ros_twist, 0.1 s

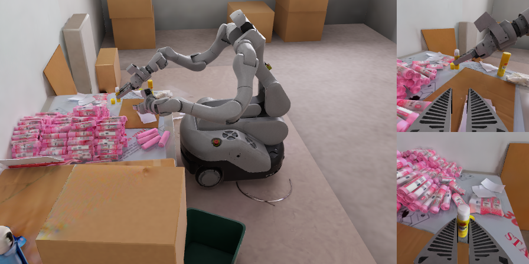R 709 -90 61, 80 16 -58, 19 -98 -1, 23. L 584 90 84, 44 -79 -42, -87 -49 0, 34. Base. Camera 430 1846 1084, -9 -82 -56, -99 11 0

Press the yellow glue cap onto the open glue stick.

right_twist: {linear: {x: 0.000, y: -0.049, z: 0.052}, angular: {x: 0.02, y: -0.01, z: 0.31}}
right_gripper: {position: 0.000}
left_twist: {linear: {x: 0.060, y: -0.120, z: -0.010}, angular: {x: 0.07, y: 0.07, z: 0.16}}
left_gripper: {position: 0.041}
cmd_vel: {linear: {x: 0.000, y: 0.000}, angular: {z: 0.00}}
